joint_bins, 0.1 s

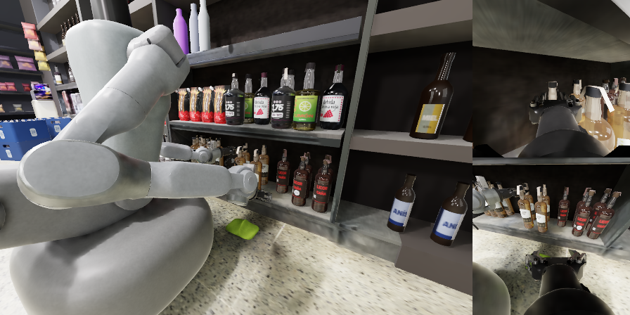R joints -107 76 56 114 8 -14 -32, 300 -342 127, 78 20 -59, 27 -96 3, 97. L joints 38 -77 15 -66 -24 -15 -10, 673 -45 229, 91 -42 1, -42 -91 1, 47. Camera -320 -655 517, 79 54 -29, 56 -83 0

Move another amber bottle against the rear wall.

128 128 128 128 128 128 128 255 126 126 129 132 127 127 128 126
